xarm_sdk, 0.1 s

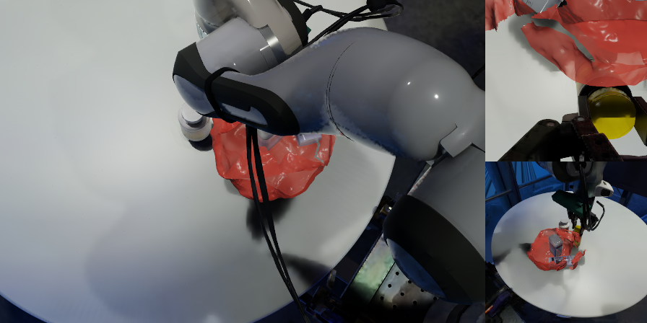R 576 -152 107, 0 1 -100, 7 100 0, 40. Camera 314 199 1184, 14 -21 -97, -83 -56 0
arm.set_servo_cartesian([576.4, -152.0, 106.6, 179.7, -0.3, 176.0])
arm.set_gripper_position(384)

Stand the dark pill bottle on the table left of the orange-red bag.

arm.set_servo_cartesian([594.4, -150.4, 117.7, 179.8, -0.3, 175.7])
arm.set_gripper_position(0)
